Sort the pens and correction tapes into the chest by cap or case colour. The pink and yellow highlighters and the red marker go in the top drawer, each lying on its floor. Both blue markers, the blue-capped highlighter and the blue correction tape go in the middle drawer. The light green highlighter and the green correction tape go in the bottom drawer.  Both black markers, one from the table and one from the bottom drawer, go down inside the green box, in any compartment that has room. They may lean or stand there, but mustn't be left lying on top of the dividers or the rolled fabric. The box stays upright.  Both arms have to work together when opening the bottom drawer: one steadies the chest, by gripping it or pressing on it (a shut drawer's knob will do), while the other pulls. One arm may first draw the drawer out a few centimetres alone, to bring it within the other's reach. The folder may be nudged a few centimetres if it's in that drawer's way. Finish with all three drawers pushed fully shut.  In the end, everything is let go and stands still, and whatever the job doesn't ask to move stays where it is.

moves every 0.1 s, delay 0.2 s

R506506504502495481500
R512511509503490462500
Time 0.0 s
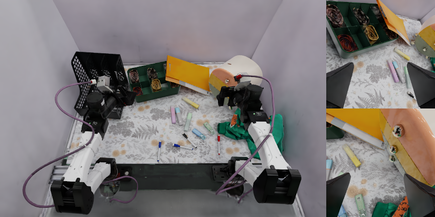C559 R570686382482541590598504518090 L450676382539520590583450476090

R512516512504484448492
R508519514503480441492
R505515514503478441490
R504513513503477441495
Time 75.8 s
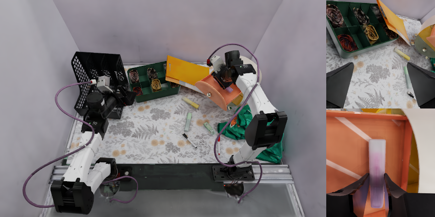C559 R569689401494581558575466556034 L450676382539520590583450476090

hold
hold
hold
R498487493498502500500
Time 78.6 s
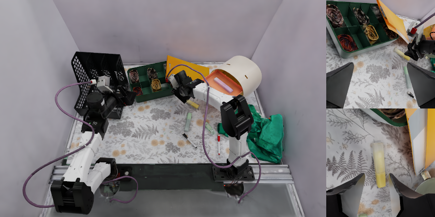C559 R524722403491584553568466565041 L450676382539520590583450476090

R502523500498502502500
R498515499
R497512499
R497511498
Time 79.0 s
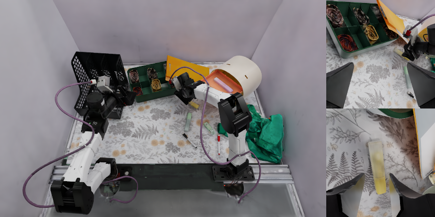C559 R527727403492585551569468564041 L450676382539520590583450476090

R498512498
R498511497
R499509498
R499506499
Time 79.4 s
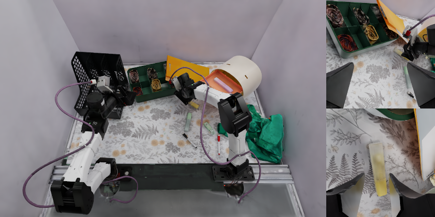C559 R526729403491585552570468564041 L450676382539520590583450476090

hold
hold
hold
hold
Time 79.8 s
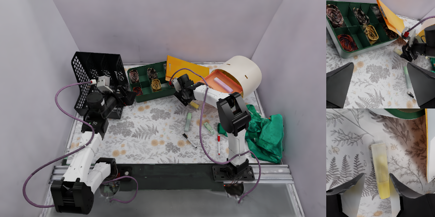C559 R526730403491586551571470564041 L450676382539520590583450476090

R502506506501499500500
R504512513502498501500
R507516512501499500500
R510517509499500499500
R508510505
R503504503
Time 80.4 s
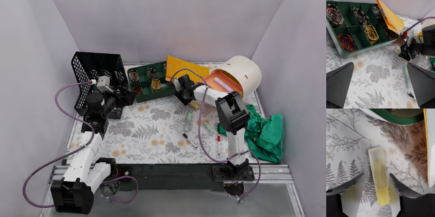C559 R528735406491586551572471563041 L450676382539520590583450476090

R502501502501498498500
R502501502501498498500
R502501502500498498500
R502501501500497498500
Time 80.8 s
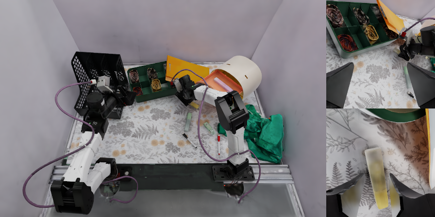C559 R528735406491586551572471563041 L450676382539520590583450476090

R502501501
R502501501
R502501500
R502501500
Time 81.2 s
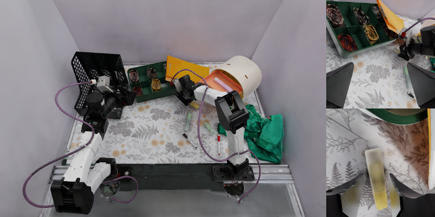C559 R528735406490586551570470564041 L450676382539520590583450476090

R502501500
R502501500
R502501500
R502501500
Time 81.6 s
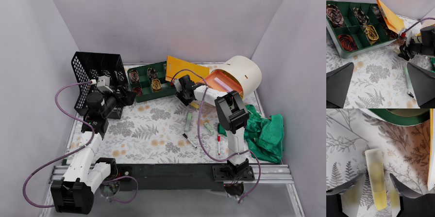C559 R528735406490586551570470565041 L450676382539520590583450476090

R502501500
R502501500
R502501500
R502501500
R502501500
R502501500500501500460
R502501500500501500460
R501500500500501500473
R499499499500500500476
R498499498500500500476
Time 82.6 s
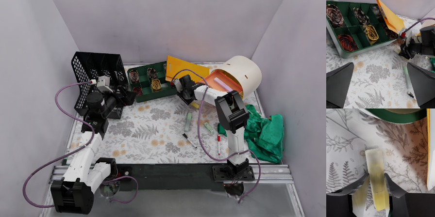C559 R529736407491586551570470564025 L450676382539520590583450476090

R498499498500500500476
R498499498
R498499499
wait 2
R499489488497502499490
R498480476495503497490
R495467469494504497490
R491455465495504498490
R488442470497506501490
R488432478501508504490
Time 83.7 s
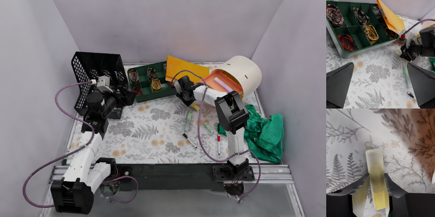C559 R529735399496590544570471565025 L450676382539520590583450476090

R489428481502510505490
R492431480502510505490
R493434476499509506490
R495436472497509507490
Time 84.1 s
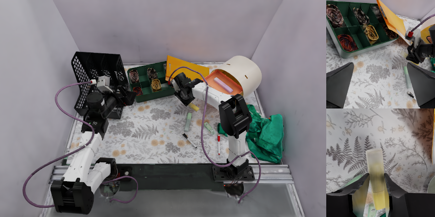C559 R525720394498590543574473561025 L450676382539520590583450476090

R499427469496509511490
R500418466495509515490
R505409467497506518490
R510404470499504519490
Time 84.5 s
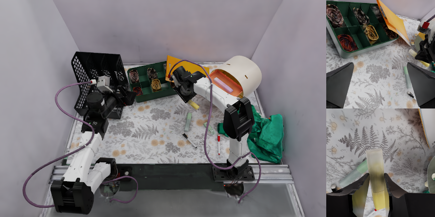C559 R524704388497592540580478556025 L450676382539520590583450476090

R523405477504499516490
R533407484508496513490
R542420495512489506490
R546431504515483500490
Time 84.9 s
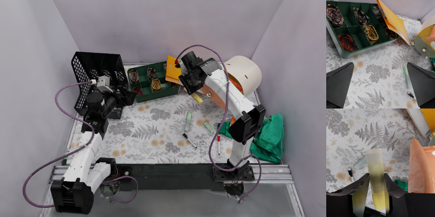C559 R528678385485588544585488552025 L450676382539520590583450476090

R550453514514479495490
R551470521512477493490
R543494523505482500490
R533511525499487507490
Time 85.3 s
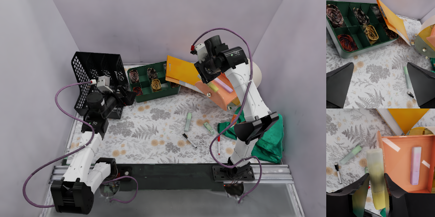C559 R545663390483583553579480558025 L450676382539520590583450476090

R522531525493493513490
R516545526490497517490
R508546522493498514490
R503538520499499511490
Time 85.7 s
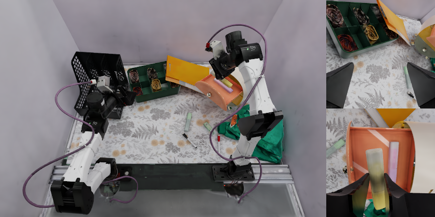C559 R560672396478586546579488560025 L450676382539520590583450476090

R495529509502497507490
R491524501502496505490
R491508499504496504490
R491491501507496504490
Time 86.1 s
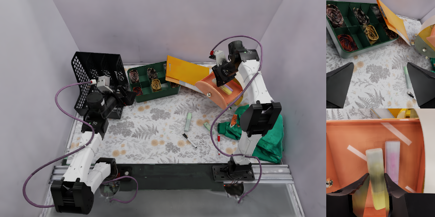C559 R563690398475590535581500558025 L450676382539520590583450476090

R491490501505497504490
R492491501505497504490
R492491501505497504490
R491491501504497504490
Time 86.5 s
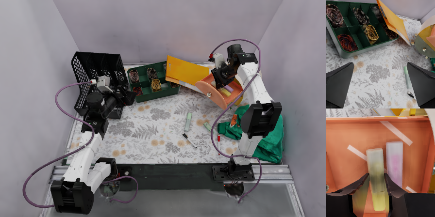C559 R563690398475589537581498558024 L450676382539520590583450476090

R492491501504497504490
R493491501503497503490
R494492501503497503490
R497493500502498501490
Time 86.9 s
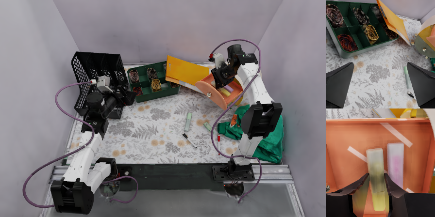C559 R562689398472588538580499559024 L450676382539520590583450476090

R499494500
R500496500
R501497500
R501497500
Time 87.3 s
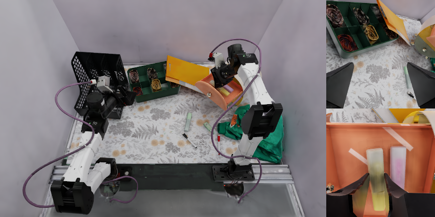C559 R561688398470587539579500561024 L450676382539520590583450476090

R502497500
R502497500
R502498500
R502499500
hold
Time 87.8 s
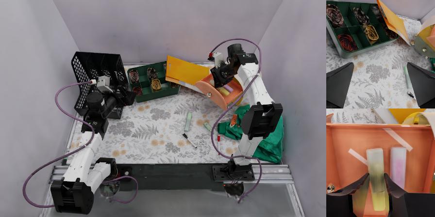C559 R561688399470587540579499561024 L450676382539520590583450476090

hold
R502501499
R502501499
hold
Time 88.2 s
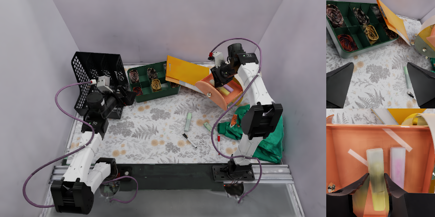C559 R561687399470587540579499561024 L450676382539520590583450476090

hold
hold
hold
hold
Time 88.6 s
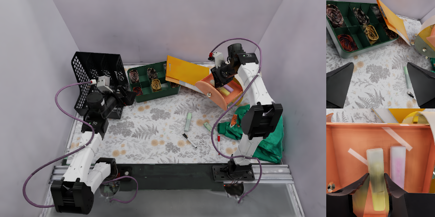C559 R561688398471587539579499561024 L450676382539520590583450476090

R500500501501500500514
R500500500500500500508
R500500500500500500508
hold
hold
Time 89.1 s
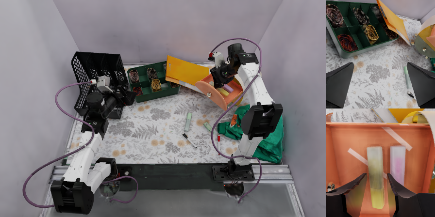C559 R561688398471587539579499561033 L450676382539520590583450476090

hold
hold
R506487491497502498500
R511474482494503495500
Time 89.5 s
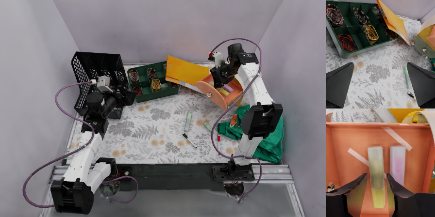C559 R561688398471587539579499561033 L450676382539520590583450476090

R525466480498509489500
R536470479501515483500
R547489462501524477500
R553491448504531474500
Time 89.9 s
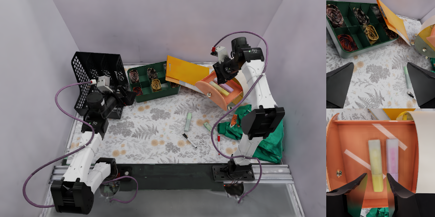C559 R565676396479587544581490558033 L450676382539520590583450476090

R544502432506535480500
R532506430511536486500
R511526436512535497500
R497542443512533504500
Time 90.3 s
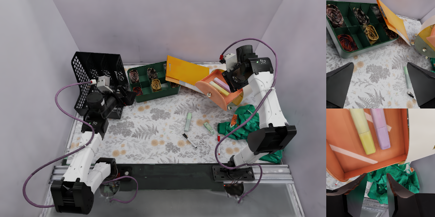C559 R577673374509587549589471535033 L450676382539520590583450476090

R485557451511530512500
R478565455511528517500
R475569460510526521500
R473572464508525523500
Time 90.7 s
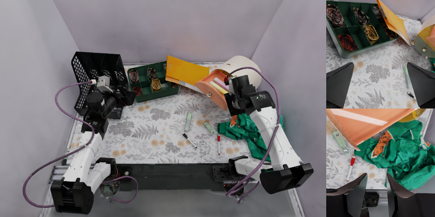C559 R574687352516583554596473512033 L450676382539520590583450476090

R475576471503523523500
R477580475499522522500
R484572485497518516500
R487563493497513512500
